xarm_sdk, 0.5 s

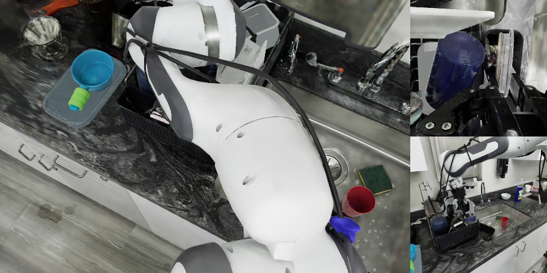R 603 243 199, -28 -8 -96, -95 14 27, 18. Camera 220 101 1000, 38 12 -92, 32 -95 0
arm.set_servo_cartesian([603.2, 242.6, 199.5, 164.2, -6.8, -96.7])
arm.set_gripper_position(185)

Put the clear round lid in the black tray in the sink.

arm.set_servo_cartesian([601.5, 240.8, 221.3, 164.2, -6.7, -97.1])
arm.set_gripper_position(4)
